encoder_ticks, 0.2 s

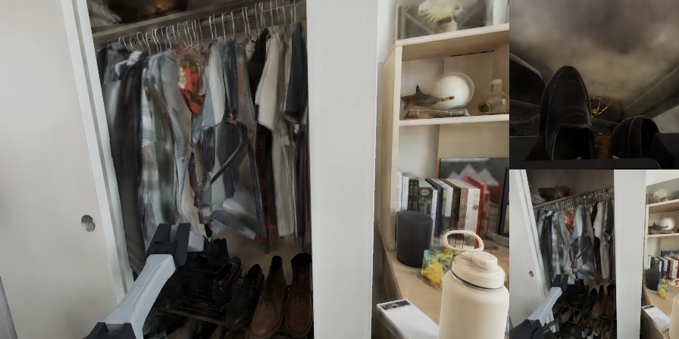R joints 31 170 134 -1 18 -10, 609 295 -113, 81 12 -57, 36 -88 32, 35. Camera -111 -440 492, 79 59 -18, 59 -80 -6
2401,3983,3573,2038,2253,1940,35

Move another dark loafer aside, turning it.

2403,3986,3584,2026,2257,1943,35
